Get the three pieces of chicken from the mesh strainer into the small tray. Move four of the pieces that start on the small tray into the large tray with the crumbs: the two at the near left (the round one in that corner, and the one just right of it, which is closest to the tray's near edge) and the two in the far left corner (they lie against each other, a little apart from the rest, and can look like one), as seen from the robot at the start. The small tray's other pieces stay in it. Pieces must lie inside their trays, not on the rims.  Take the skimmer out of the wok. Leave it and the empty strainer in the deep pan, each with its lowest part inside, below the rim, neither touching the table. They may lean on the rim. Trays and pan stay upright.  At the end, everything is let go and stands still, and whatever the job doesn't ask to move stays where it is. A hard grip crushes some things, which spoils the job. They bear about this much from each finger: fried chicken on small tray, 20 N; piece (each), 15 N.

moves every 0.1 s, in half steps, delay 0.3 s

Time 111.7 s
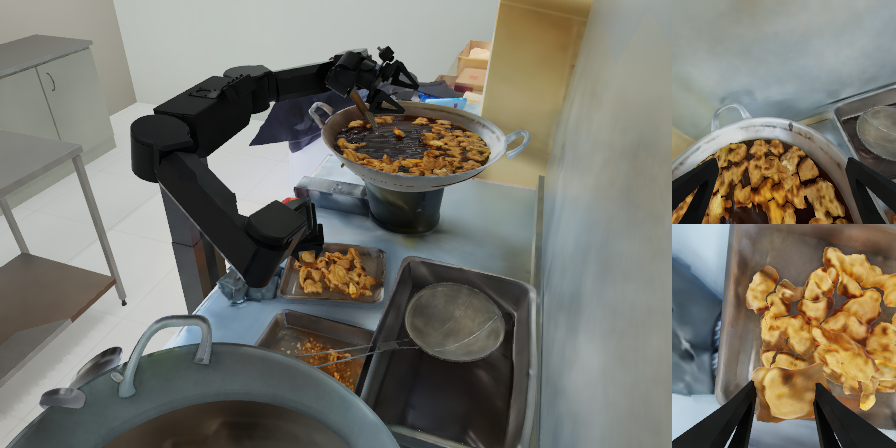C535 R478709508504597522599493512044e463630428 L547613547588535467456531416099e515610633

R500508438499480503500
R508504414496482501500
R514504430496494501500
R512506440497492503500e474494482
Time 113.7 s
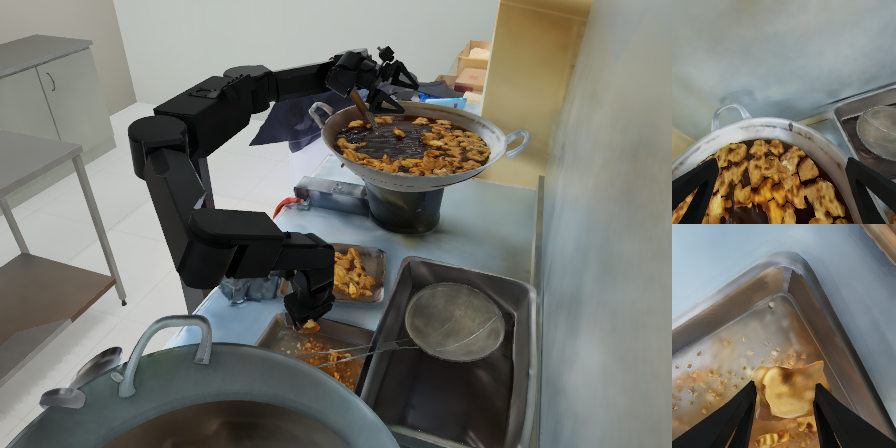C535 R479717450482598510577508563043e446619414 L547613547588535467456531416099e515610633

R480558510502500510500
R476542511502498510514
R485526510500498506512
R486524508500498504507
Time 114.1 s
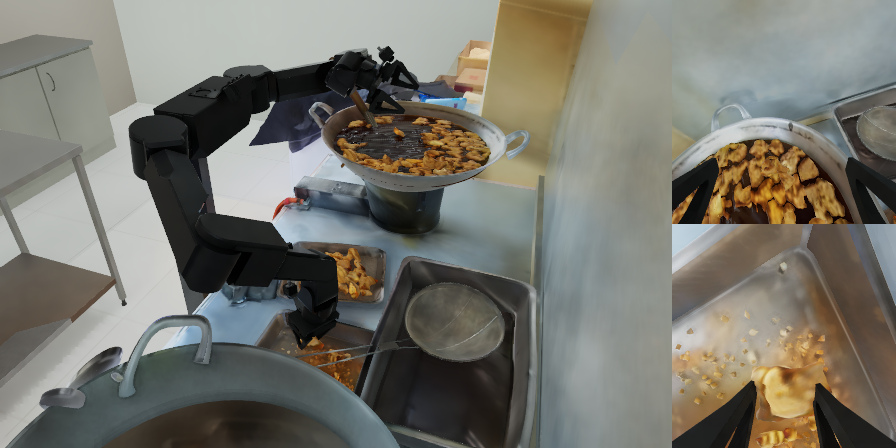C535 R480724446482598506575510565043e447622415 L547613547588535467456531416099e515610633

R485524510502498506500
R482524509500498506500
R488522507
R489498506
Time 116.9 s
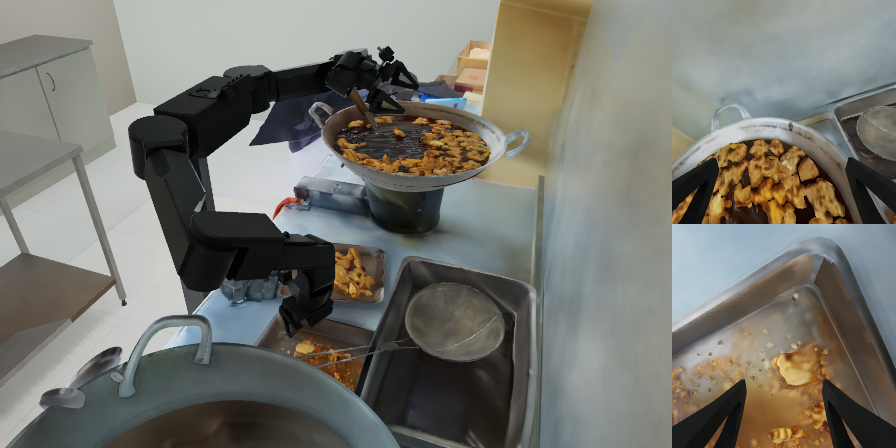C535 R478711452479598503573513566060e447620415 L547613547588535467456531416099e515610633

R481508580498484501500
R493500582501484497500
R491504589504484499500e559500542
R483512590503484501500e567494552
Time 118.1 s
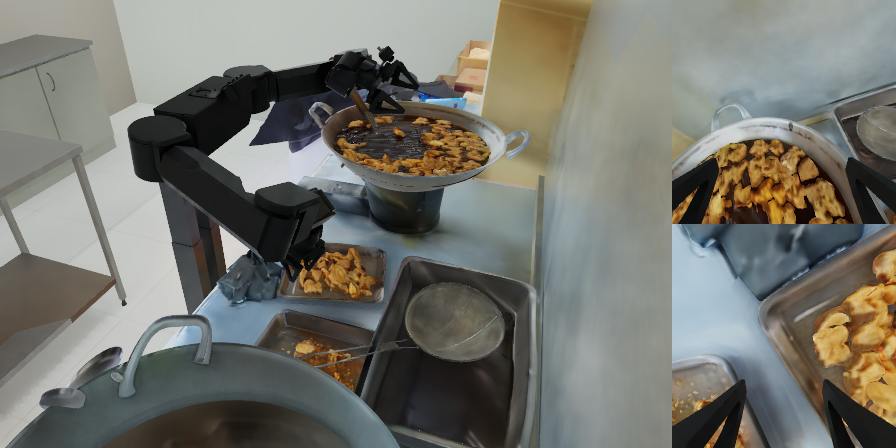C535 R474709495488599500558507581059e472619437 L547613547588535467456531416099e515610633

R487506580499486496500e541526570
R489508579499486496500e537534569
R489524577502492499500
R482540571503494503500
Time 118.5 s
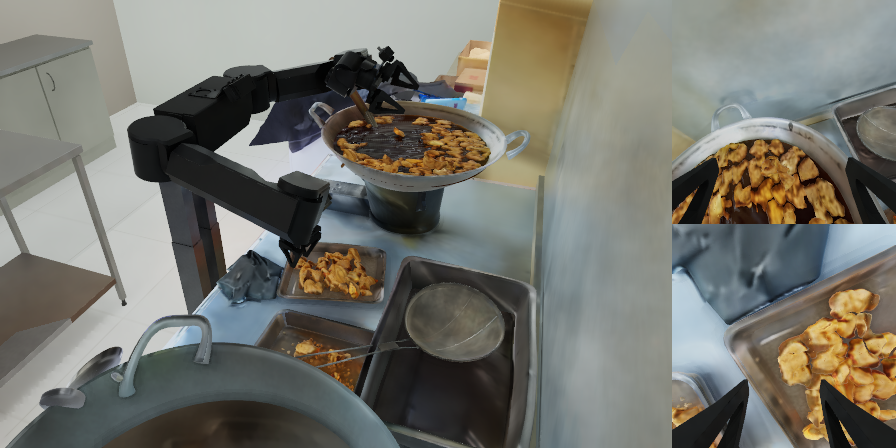C535 R474708510495600496552506585056e481620451 L547613547588535467456531416099e515610633

R479546557502496506500
R481540546
R480532533e505554524
R484534525e501558513
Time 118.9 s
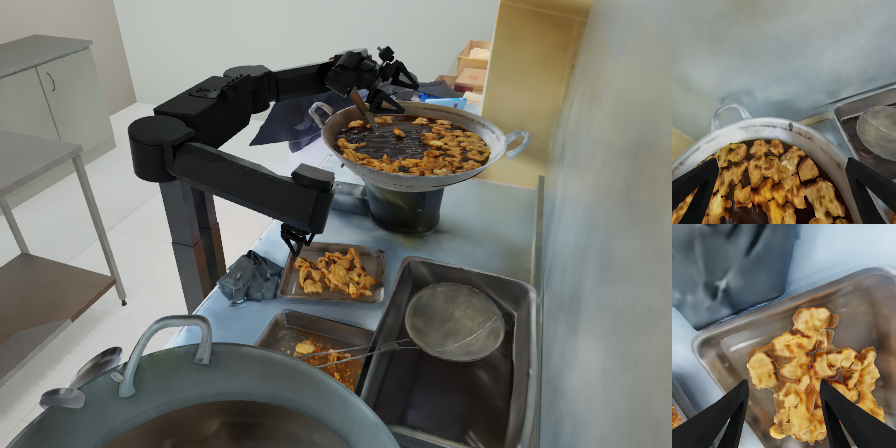C535 R474711521498600496548504588056e486624459 L547613547588535467456531416099e515610633

R481536524503502507500
R486534520502502506500
R486532520
R483532523502500506500
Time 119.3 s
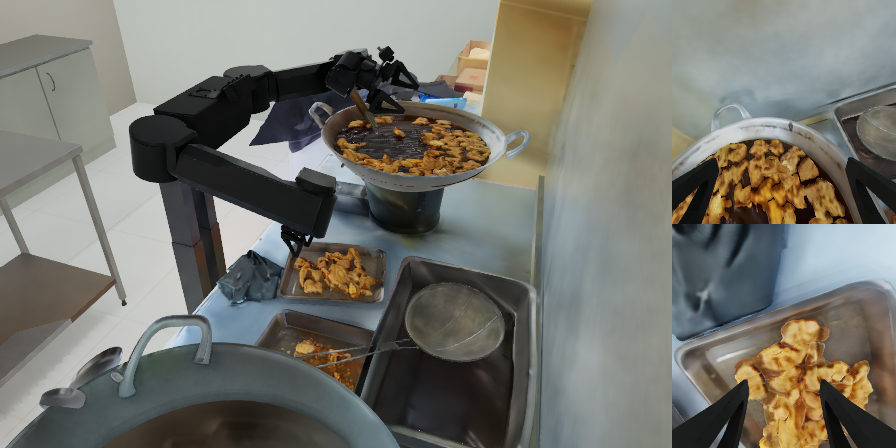C535 R474714523498600495548505588056e487628462 L547613547588535467456531416099e515610633

R481532524503498507500e495556510
R483532523503498507500e495558508
R481528524505502507500
R484520515
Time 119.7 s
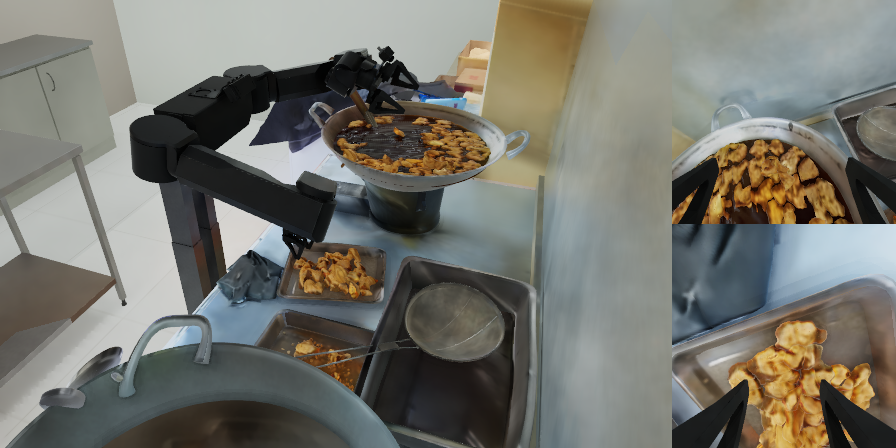C535 R475717523498600495547506588056e486632463 L547613547588535467456531416099e515610633

R486516514
R484516515
R484516515
R484516515
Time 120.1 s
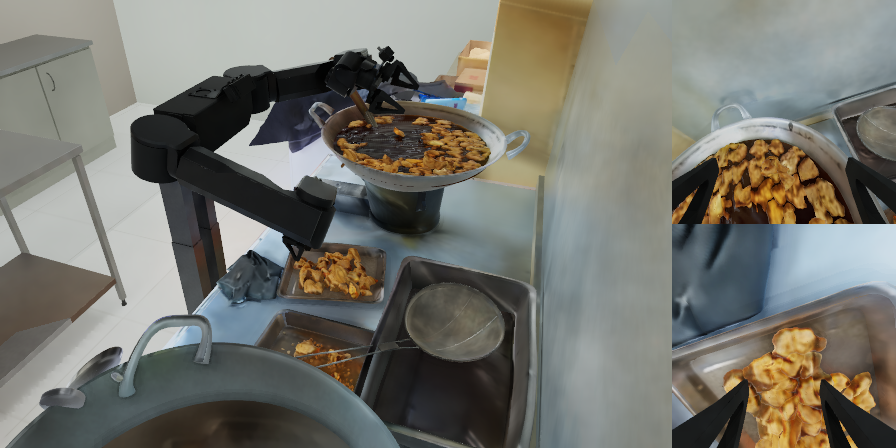C535 R475718524498600495547505588056e486635463 L547613547588535467456531416099e515610633

R487512511
R493506509
R498502507
R497502503
hold
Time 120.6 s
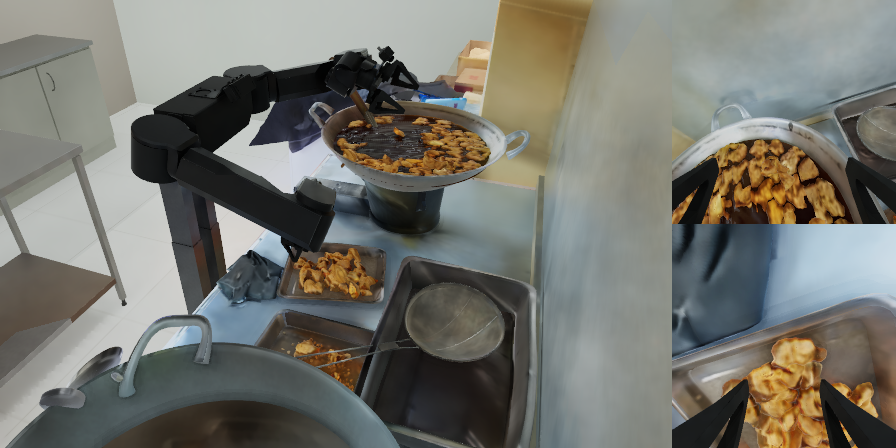C535 R473720525496600496548506588056e486637463 L547613547588535467456531416099e515610633

hold
hold
hold
R500514506
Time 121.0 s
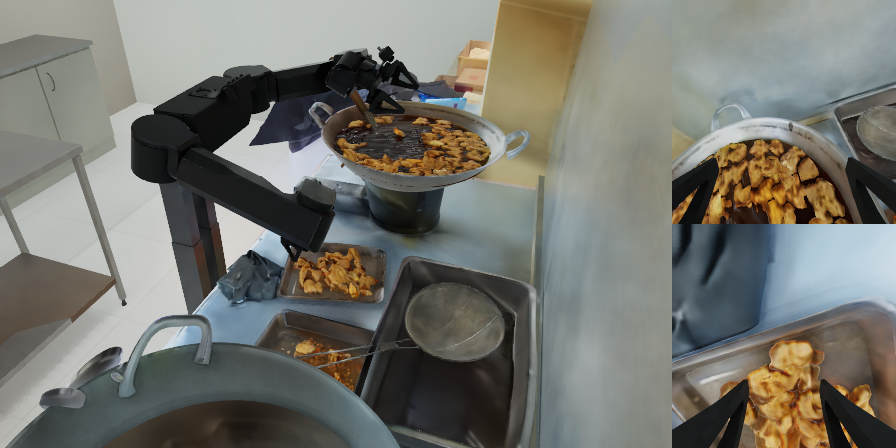C535 R473720526496600496548505588056e486638464 L547613547588535467456531416099e515610633

R501526513
R499524513
R498520507499502503500
R503520501
R502520499e492528497
R496518501e490530497
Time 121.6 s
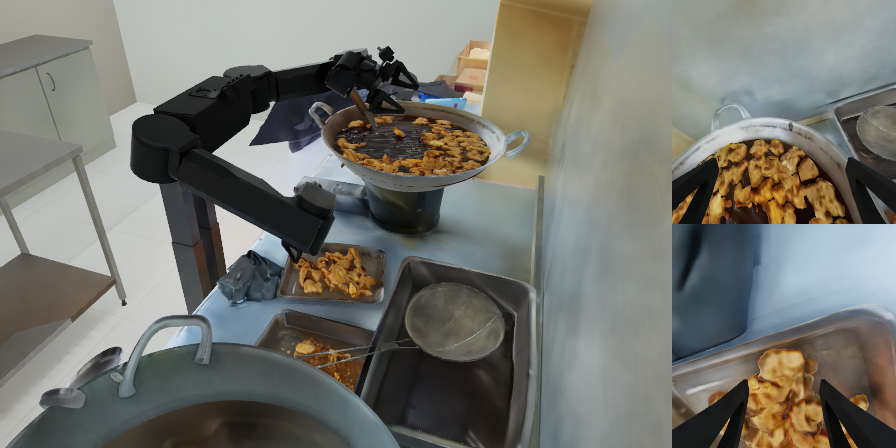C535 R474724528497600497548505588056e485642465 L547613547588535467456531416099e515610633

R497512503
R505510496
R507512495
R502514495
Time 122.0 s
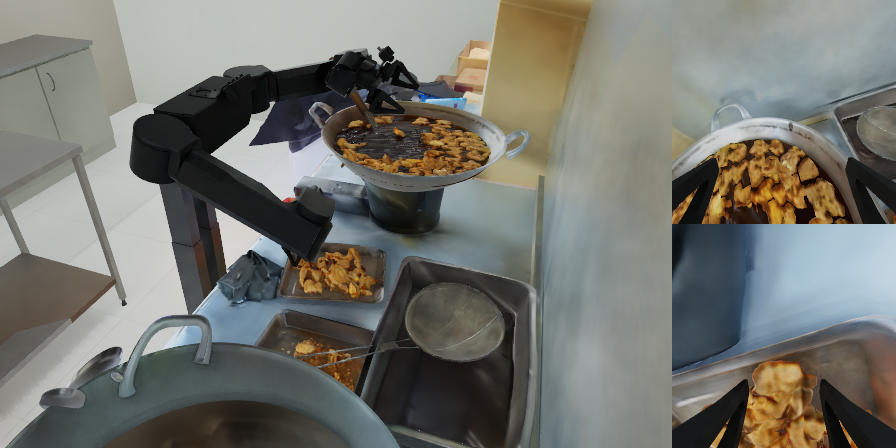C535 R473727529495600496548505588056e485646466 L547613547588535467456531416099e515610633

R499510496
R499504496
R500502496
R500500496
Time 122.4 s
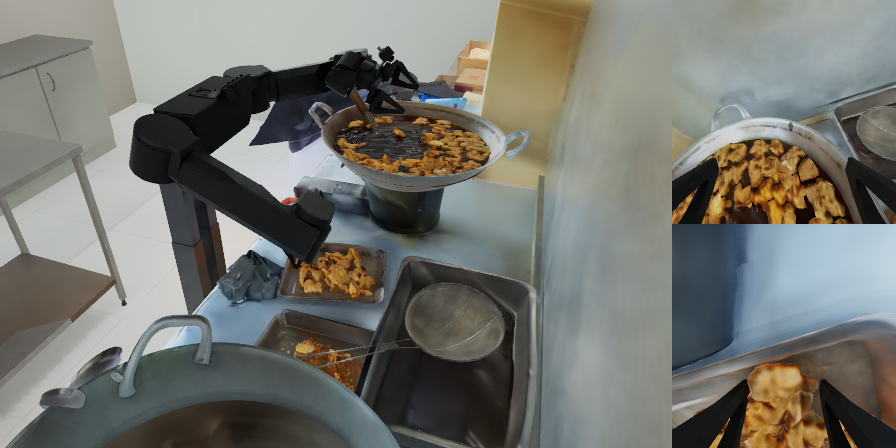C535 R473729529496600496548505588056e484647466 L547613547588535467456531416099e515610633

R500500496
R500500496
R500502496
hold
R499500498500502500486
R499500498500500500486
R499500496500500500492
hold
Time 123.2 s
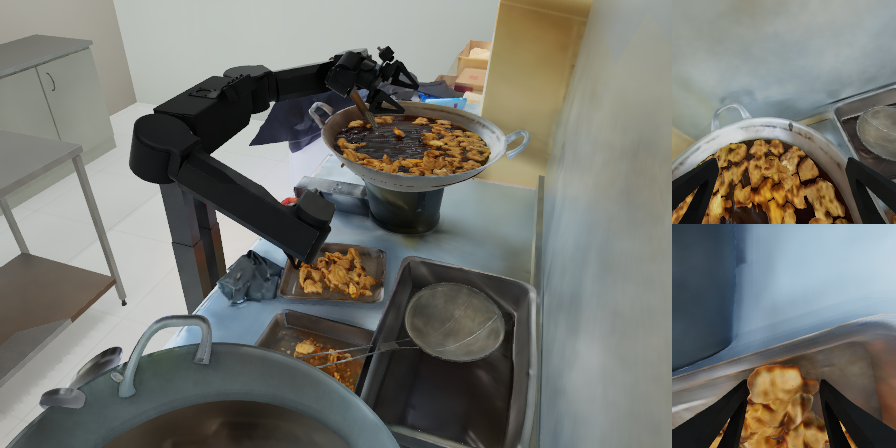C535 R473729529496600496548505588050e484647466 L547613547588535467456531416099e515610633

hold
hold
hold
hold
R500498500
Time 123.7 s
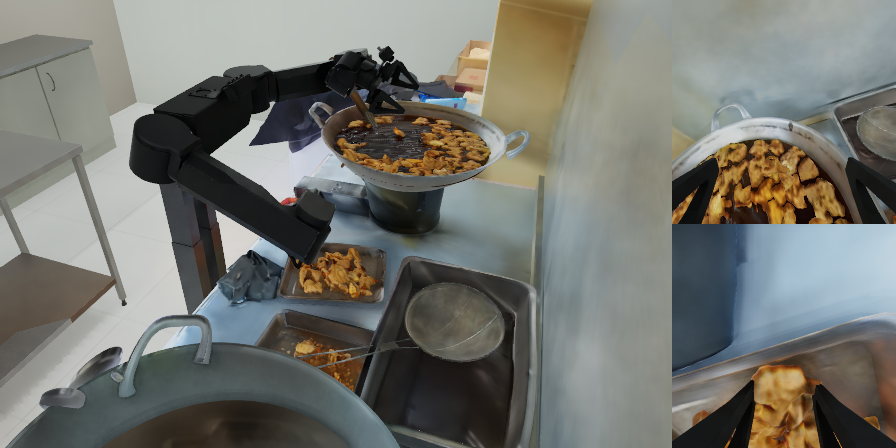C535 R474729528496600496548505587043e484647466 L547613547588535467456531416099e515610633

R500496500
R502484499
R502470499
R508454499
R515442499500498494500
R526450495499498492500
R525470497499496492500
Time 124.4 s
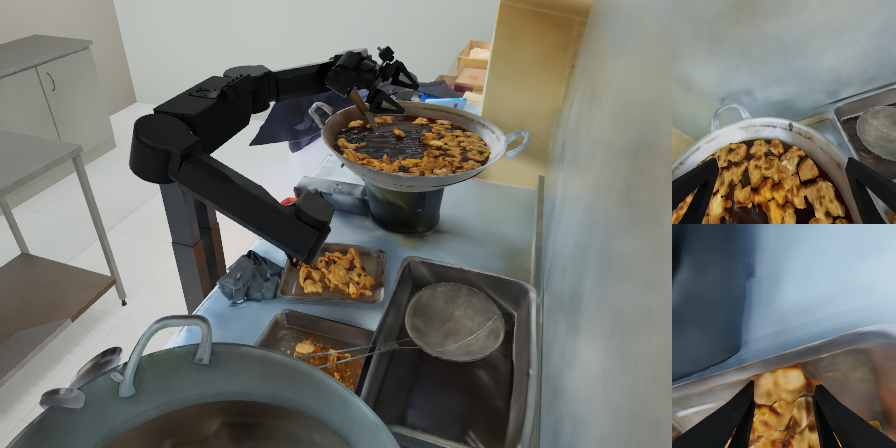C535 R470727529491600497549507587043e484646465 L547613547588535467456531416099e515610633

R518484497500498494500
R516486498500498494500
R516486496
R516486496
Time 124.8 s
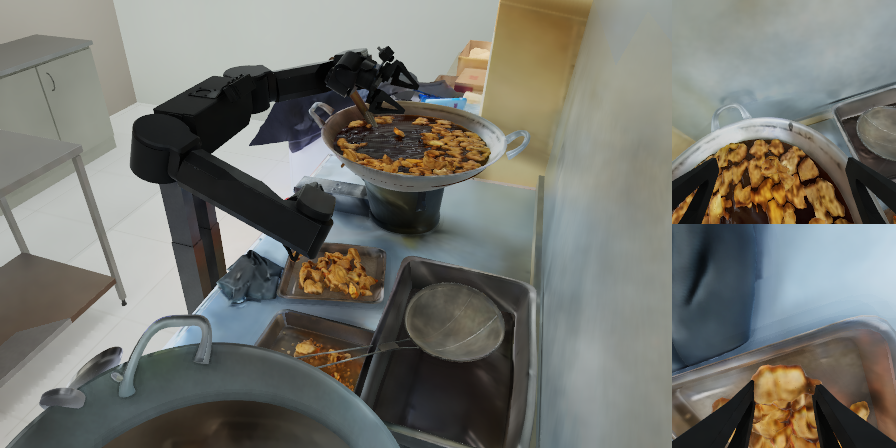C535 R471723529493600497549506587043e485642465 L547613547588535467456531416099e515610633

R516486498
R512490498
R504496500
hold
hold
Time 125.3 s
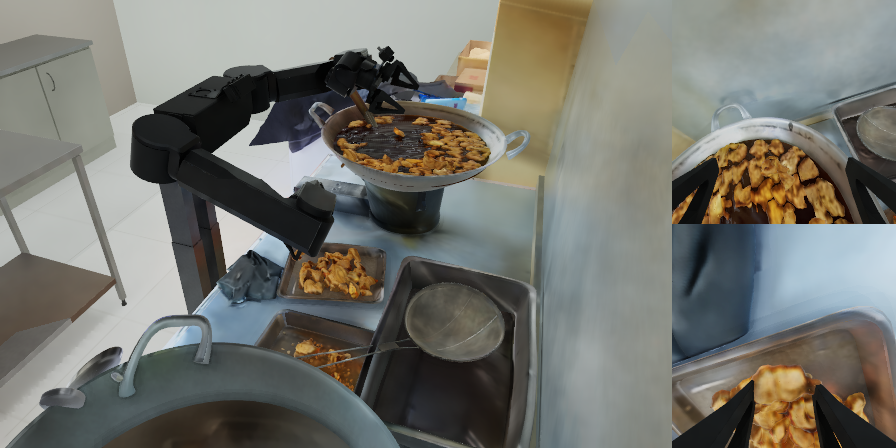C535 R473721528495600496549506587043e485641465 L547613547588535467456531416099e515610633

hold
R501482474
R497466448502496499500
R501462425
R499470423499500498500
R493474432
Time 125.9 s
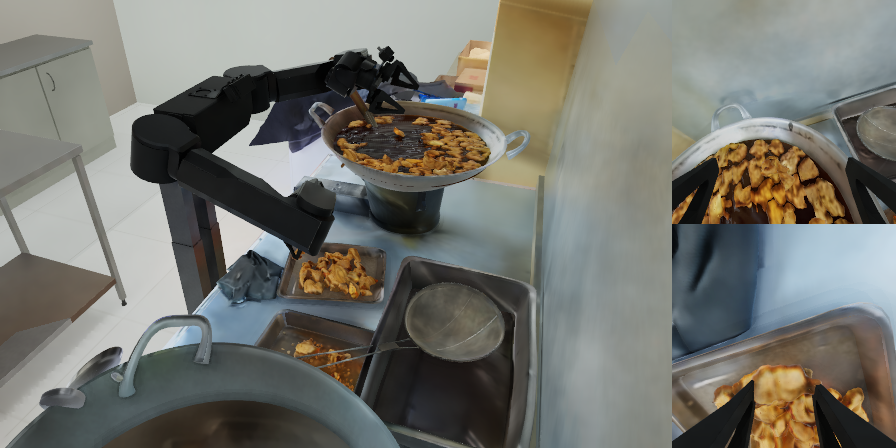C535 R473718525496600497547505588043e484639461 L547613547588535467456531416099e515610633

R495478431497500499500
R498482426495502498500
R497486424493504498500
R495488425493504498500
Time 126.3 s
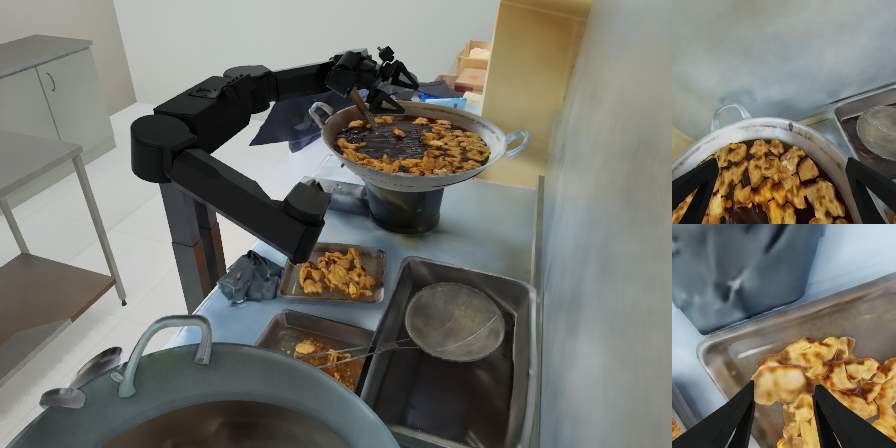C535 R472713510496600496546505588043e479633448 L547613547588535467456531416099e515610633

R497490424493504498500
R497492424494504500500
R499494423494506500500
R499494423494508500500e460470455
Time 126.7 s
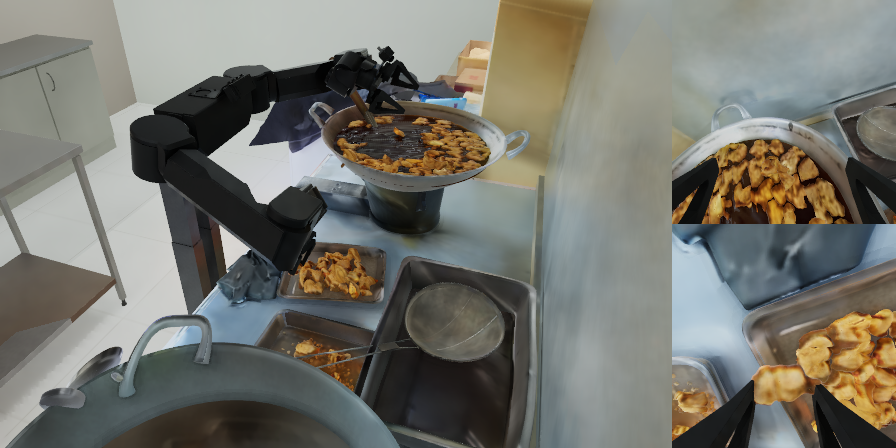C535 R472710496497600491548509587043e472629437 L547613547588535467456531416099e515610633

R497496424494508500500e462464461
R497494418490508502500
R491500420491510505500
R494502421493512505500
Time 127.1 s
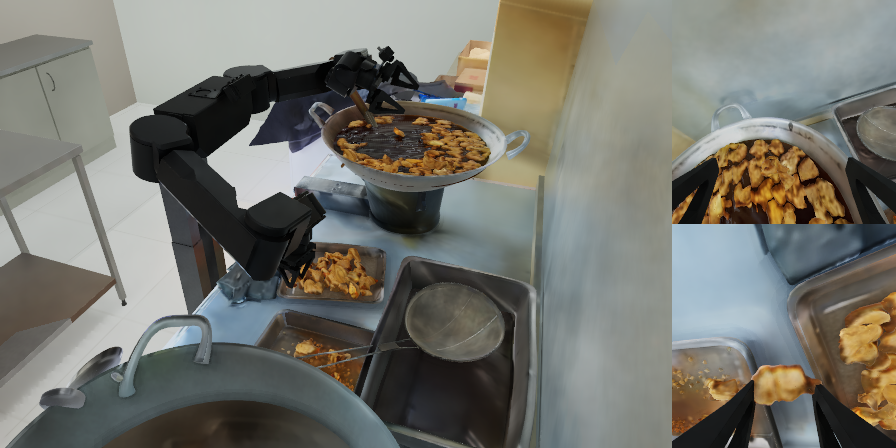C535 R473709480498599486551513585043e462625426 L547613547588535467456531416099e515610633

R500504425495516504500e463474471
R495508425494518507500e471468479
R499502413488514509500
R502506416492518507500
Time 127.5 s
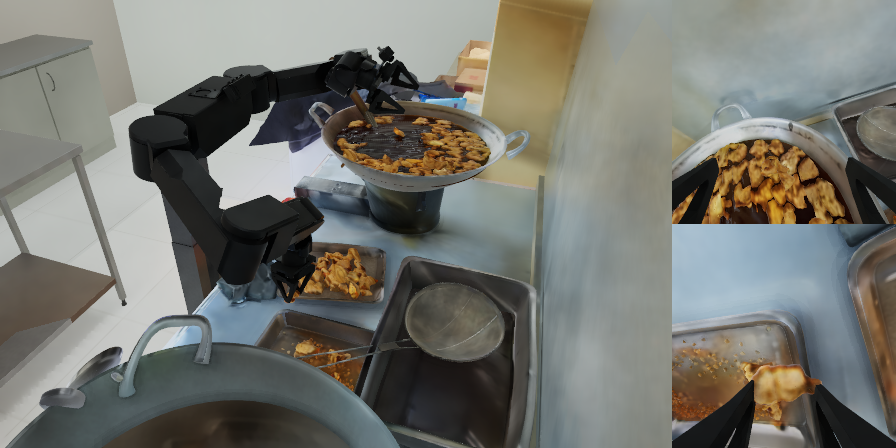C535 R471709466493598483555518581043e455621420 L547613547588535467456531416099e515610633

R500510416494522507500e475470486
R502508416494520507500e482464492
R502514409490518508500
R497530418495520508500
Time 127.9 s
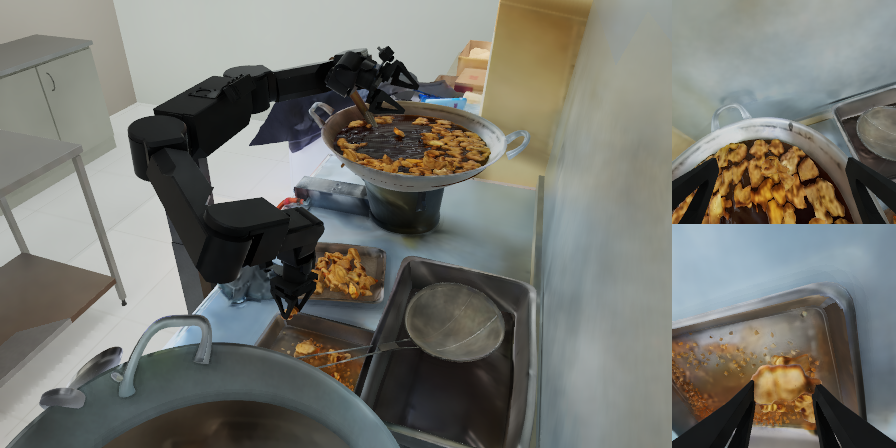C535 R472710454487597481561522576043e450617417 L547613547588535467456531416099e515610633

R493538419495518510500
R496546427497516508500
R499556434496512506500e493538492
R492550452497510508500e488548490
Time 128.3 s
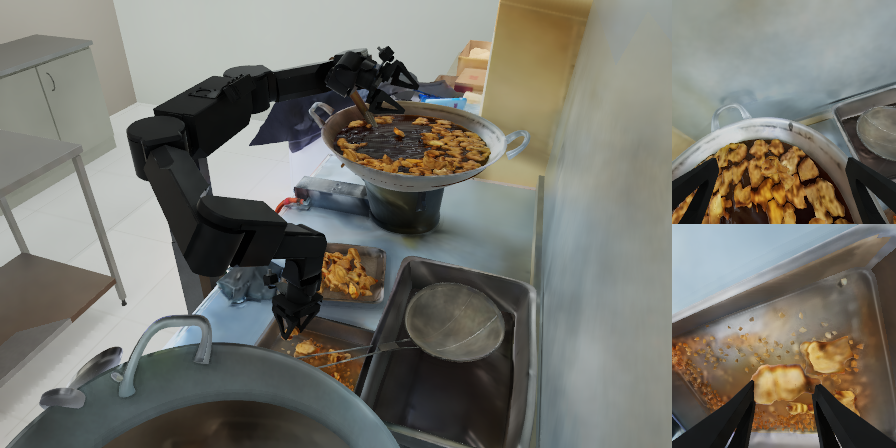C535 R472714440480596481566528570043e449614416 L547613547588535467456531416099e515610633

R477562479504510509500
R466572489504504511500
R470556490502504510511
R472538494499504509511e494536496
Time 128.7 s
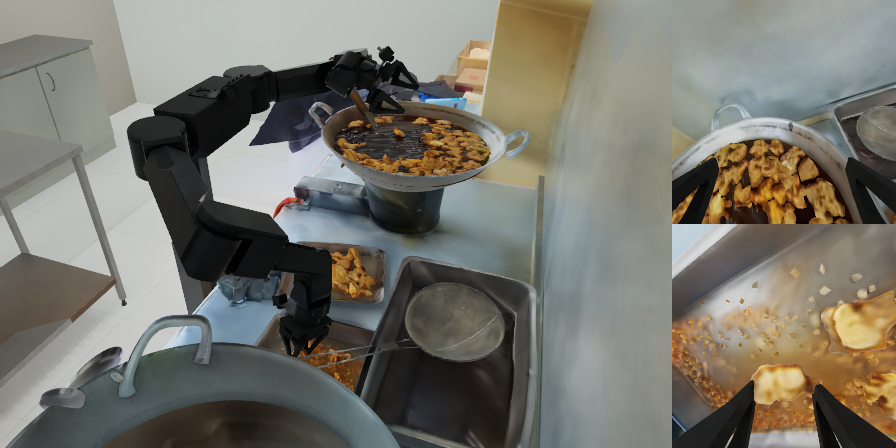C535 R476720431480596481569528567043e448617416 L547613547588535467456531416099e515610633

R477526502500502506508e492530497
R476528509505502507500
R471526502503502507500
R470524501501502508500
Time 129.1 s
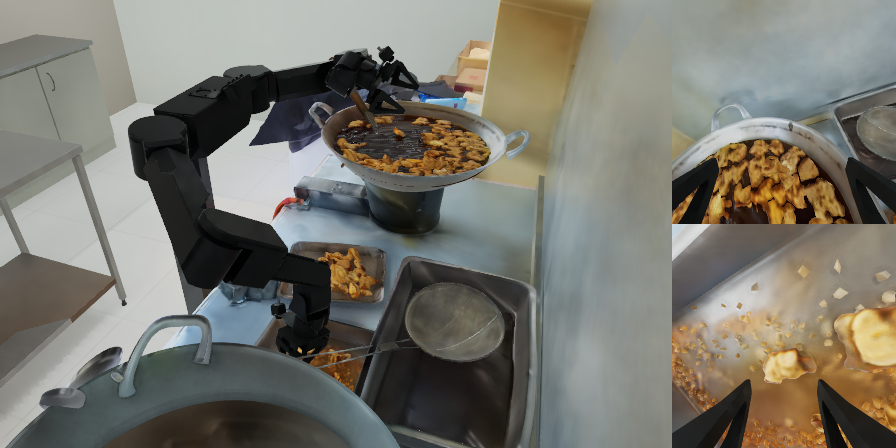C535 R476723429479596480569529566053e448620416 L547613547588535467456531416099e515610633

R476520498500502506500
R487494499
R494472496
R501450497
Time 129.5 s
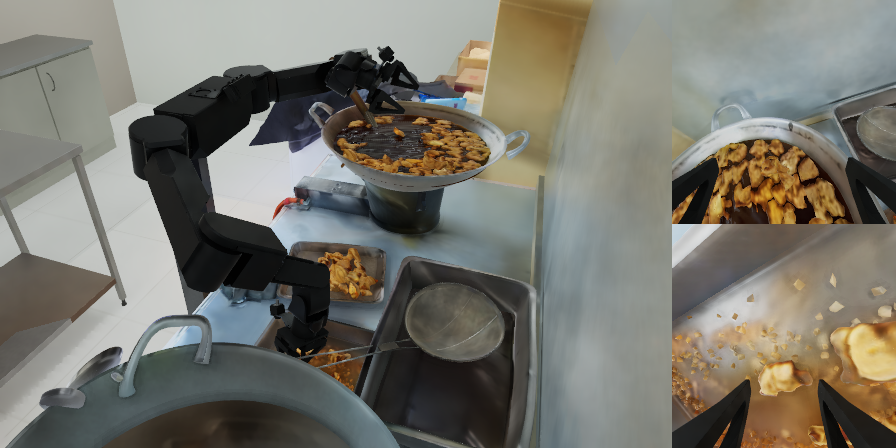C535 R473725430476595482569530566053e447622415 L547613547588535467456531416099e515610633

R509432501e476462488
R523440500499498492500e481468490
R529464502500498489500
R519478506500498494500
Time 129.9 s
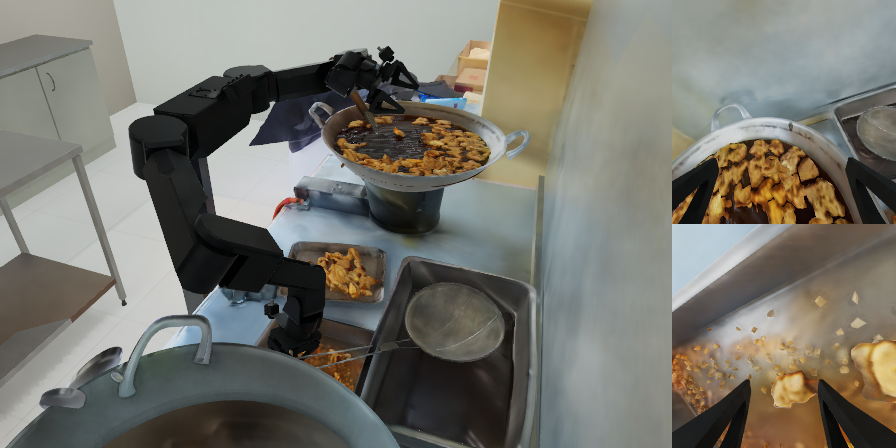C535 R468721429471594482568534565053e446621414 L547613547588535467456531416099e515610633

R520480503500496494500
R519480504500496496500
R519480499
R517484500
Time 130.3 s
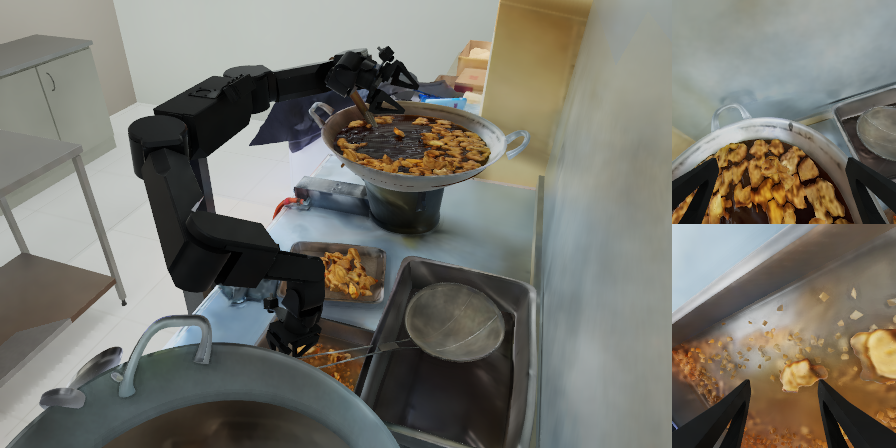C535 R469719429473594482569532565053e444619413 L547613547588535467456531416099e515610633

R509492501
R503496503
R504496500
R504498500
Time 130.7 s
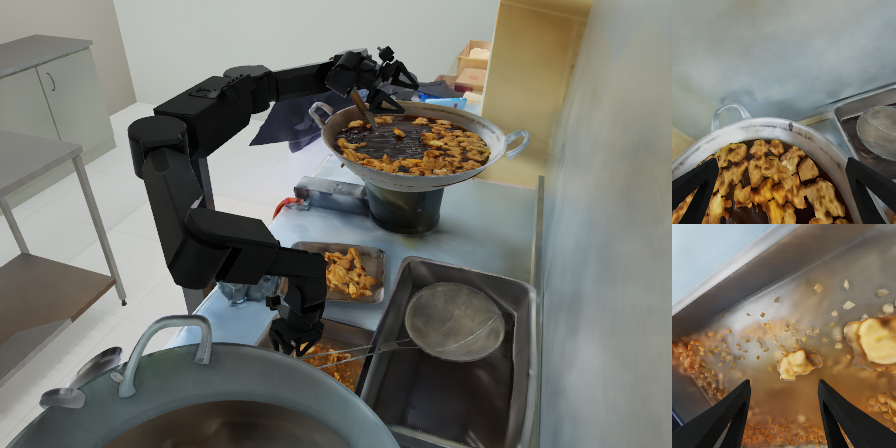C535 R471717429475595481569531565053e444618413 L547613547588535467456531416099e515610633

hold
hold
hold
hold
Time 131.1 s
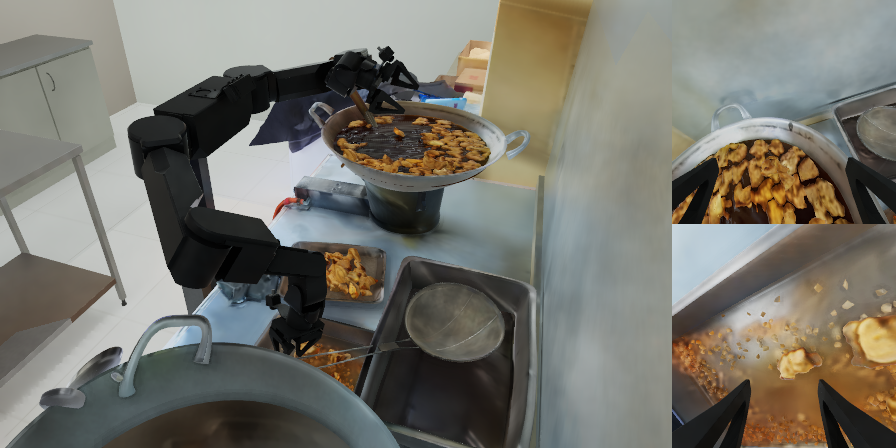C535 R472717429475595481569531565053e444617413 L547613547588535467456531416099e514609634

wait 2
L487482516494498507500
L473466531490494514500
L455434549485494512500e464442539
L445416559484494508500e443418554
L436412569490494497500
L433428566495496498500
L429434566500498494500
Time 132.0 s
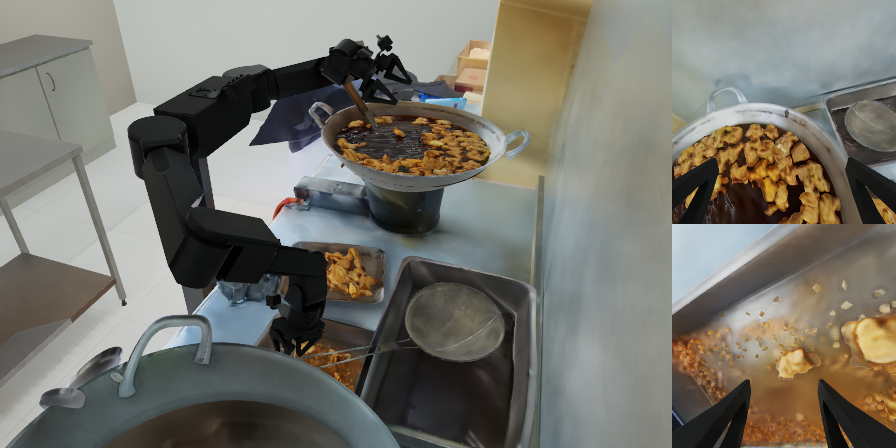C535 R472717429475595481569531565053e444617414 L540604555584543467456519412099e509602639

L427428566502498489500e403446567
L435440559504500488465
L446452550505500485465
L451466546505502490478
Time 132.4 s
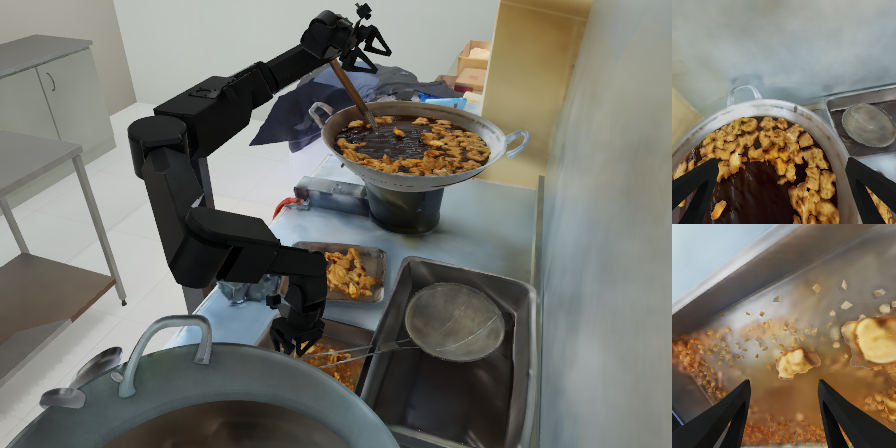C535 R472717429475595481569531565053e444617414 L526591567584543468458518411099e494590651

L469476531503500490500
L473482540501502491500
L467488549508506493500e436544552
L458476569502504489500e421566562
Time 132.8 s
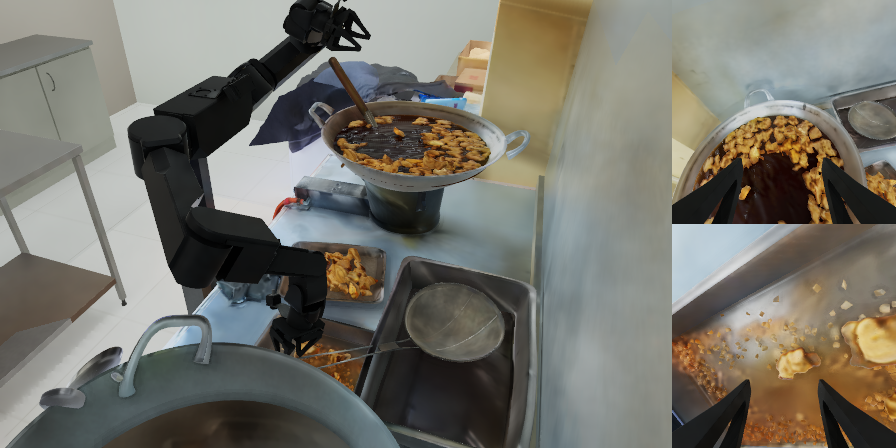C535 R472717429475595481569531565053e444617414 L517583576587537468458525413062e479590662

L466486575502506489500
L478510571505512496500
L484508581500510494500
L491512578498510494500
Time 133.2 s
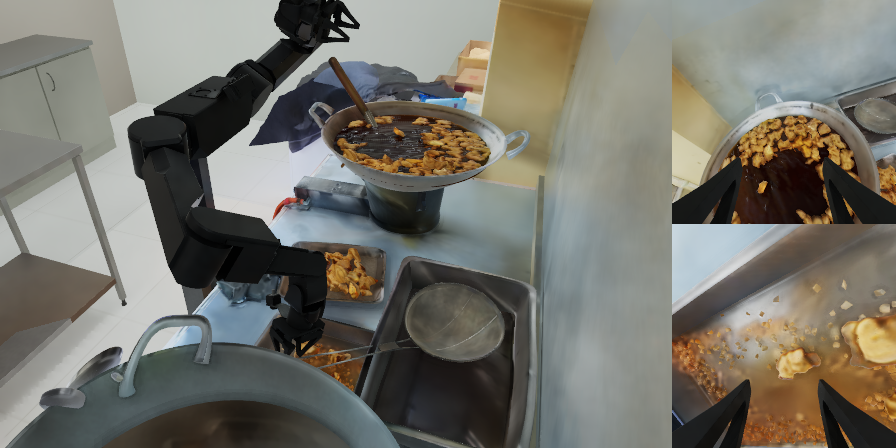C535 R472717429475595481569531565053e444617414 L510582585587536466454534418062e468600670

L500524573499510496500
L504530573499510498500
L507536570500510500500
L511540569499510503500
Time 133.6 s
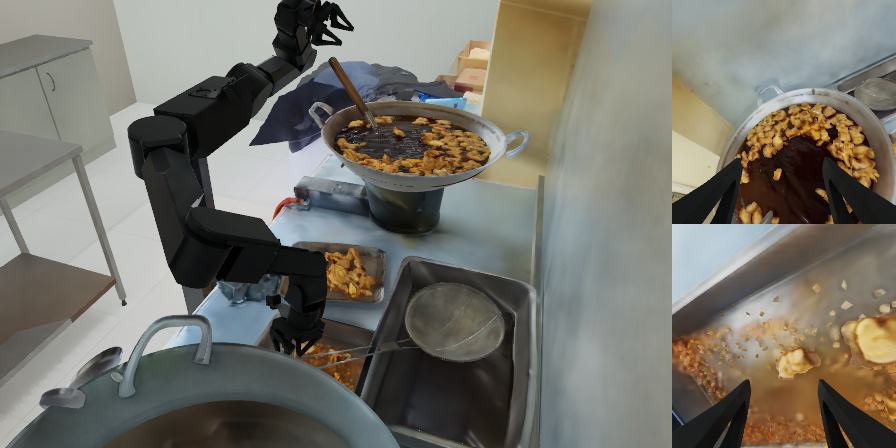C535 R472717429475595481569531565053e444617414 L508587599584535459447540425062e457622676

L513548563500510506500
L512528543498504505500e451528499
L511530541501504508500e449510500
L508542548512506510500
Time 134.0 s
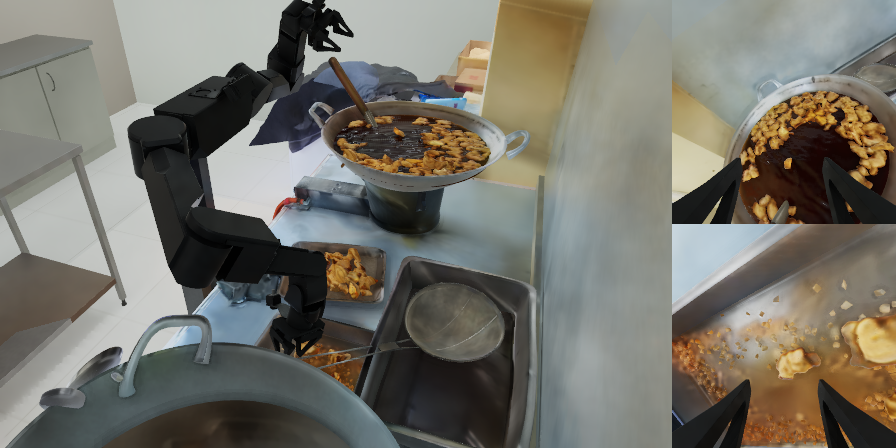C535 R472717429475595481569531565053e444617414 L508595611581535453441545432062e446638677

L511548569506504511500
L510530548501500508500
L510534543506498515500e456480504
L506544545518502519500e452462508
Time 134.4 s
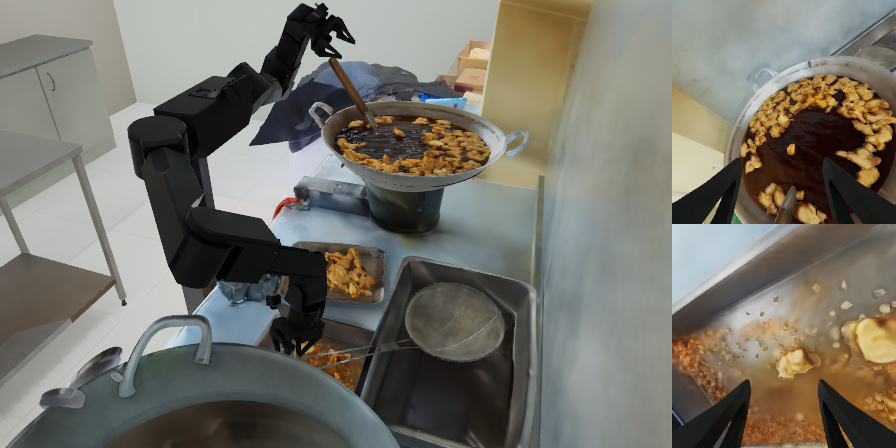C535 R472717429475595481569531565053e444617414 L509602619577541451437547439062e437641676

L508546555516498520500
L504538556513492518500
L502538551519492521500e470462505
L501526532513496517500e468454506
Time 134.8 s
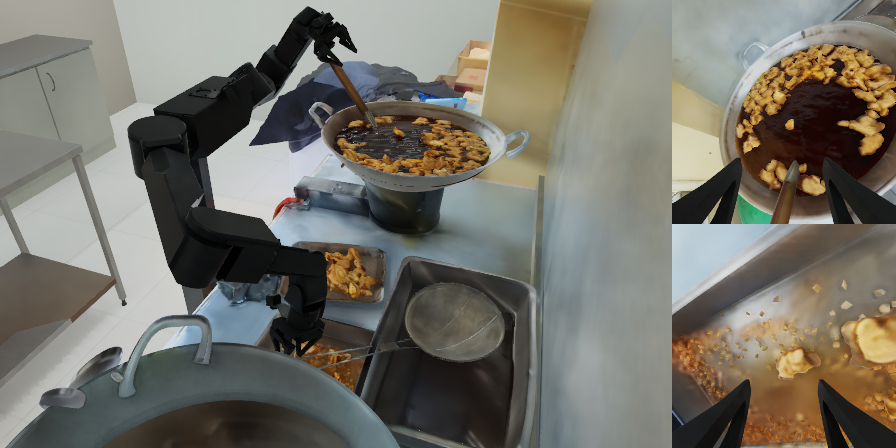C535 R472717429475595481569531565053e444617414 L511611627572554455431546444062e430638677

L499524532515492518500
L497520531516492515500
L499520526516494513500e482456503
L501516519514494514500e479450501
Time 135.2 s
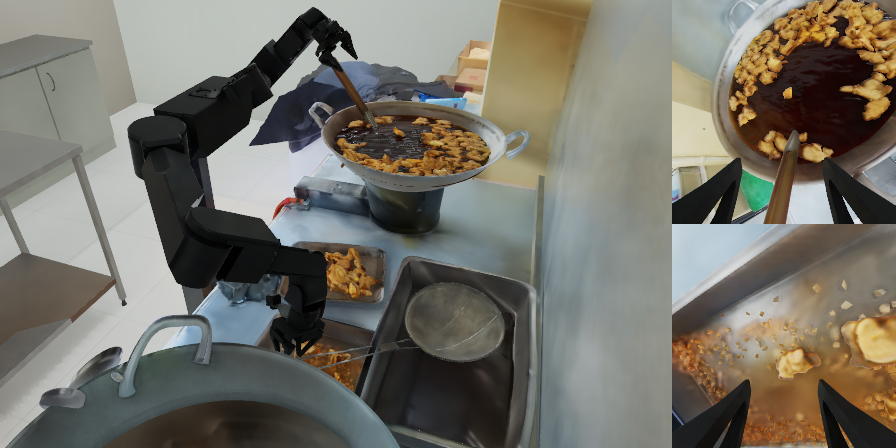C535 R472717429475595481569531565053e444617414 L510617634566567465428544446062e426632677

L498518522516492513500
L498512518512494510500
L500510517510494509500e487462499
L501506513507496506500e482458498
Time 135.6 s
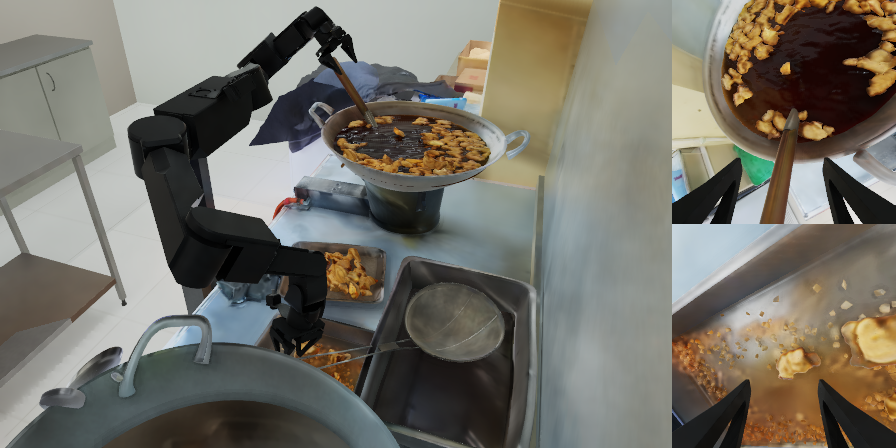C535 R472717429475595481569531565053e444617414 L510621638560577476425542449062e424624678

L497508516509494507500
L496508519512492508500
L499508513510494509500e490458495
L500504504506498504500e488464496
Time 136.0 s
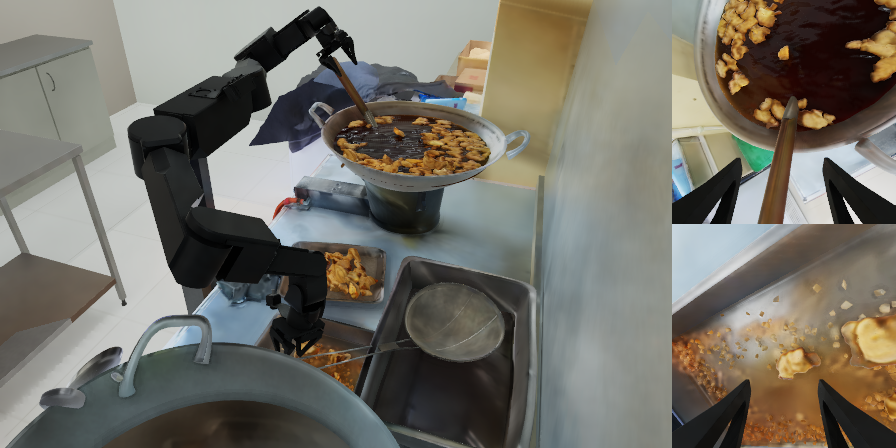C535 R472717429475595481569531565053e444617414 L510623640556581483424541449062e422618678

L497504508504496505500
L498496507
L498496505
L500498504
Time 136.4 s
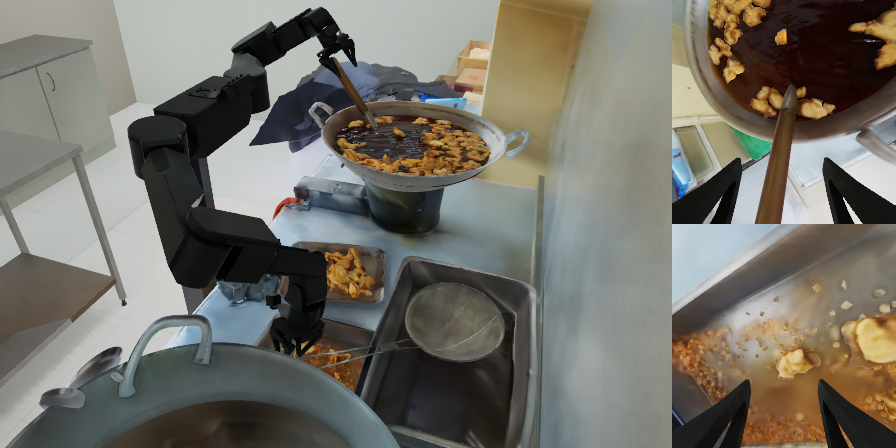C535 R472717429475595481569531565053e444617414 L510624641553584486423540450062e422614677

L500498504
L499498503
hold
hold
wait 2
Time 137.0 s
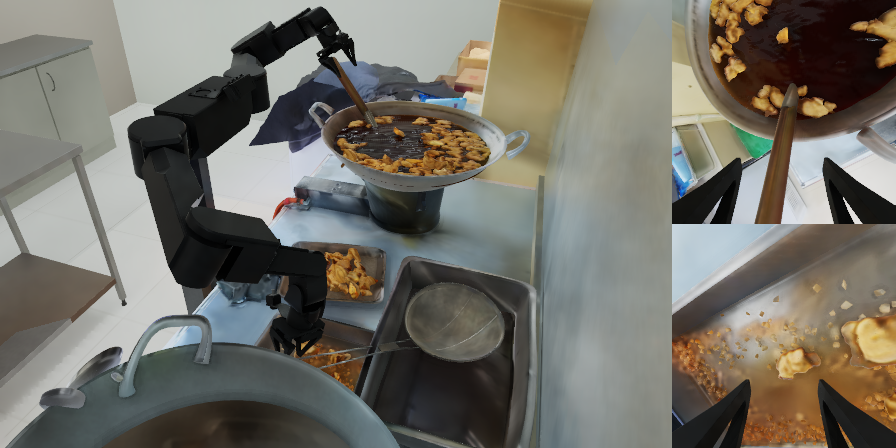C535 R472717429475595481569531565053e444617414 L510624641553584487424540449062e421613677

L507516506505500509500
L513530512511498517500
L523550515516500526500e536446499
L530564510519502533500e551436498
L526572513522500535500
L532568511519502527500
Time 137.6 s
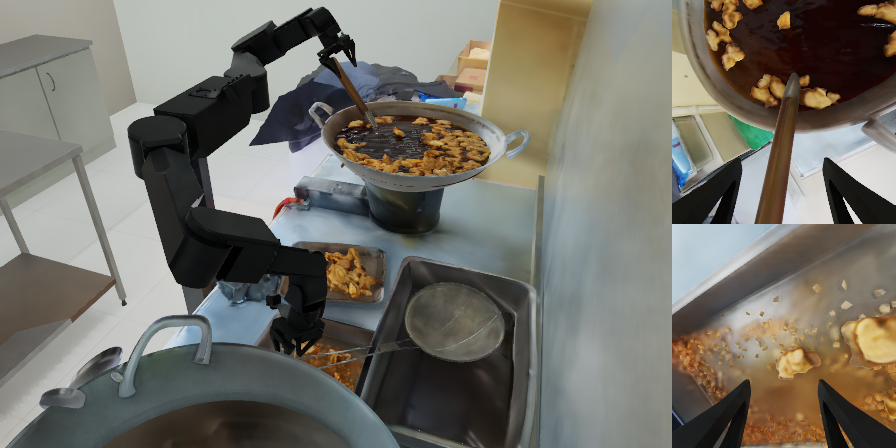C535 R472717429475595481569531565053e444617414 L511628644546588493422537450062e424611677

L523554504510504522500
L520562501505502513500e532466494
L519570504e521466492
L506560504503500507500
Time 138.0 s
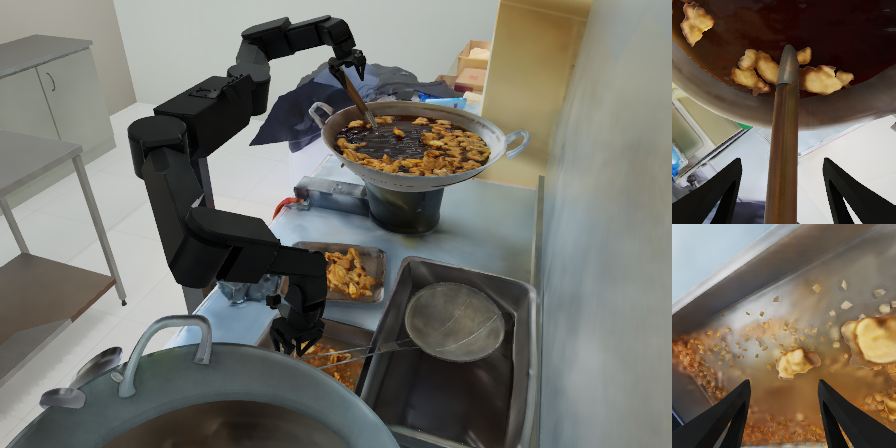C535 R472717429475595481569531565053e444617414 L517641647529596505416528454062e433602677

L504546505
L508544499
L503534497500502504460e514486497
L500518496500502504460e511486496
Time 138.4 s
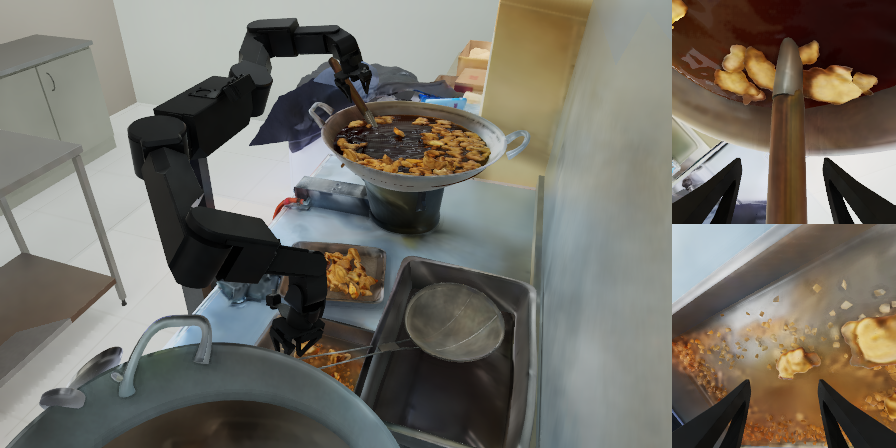C535 R472717429475595481569531565053e444617414 L520650648528596507415528454062e437598676

L499508498501502504460
L503504497500502500471
L503502497500500500471
L503502497500500500471
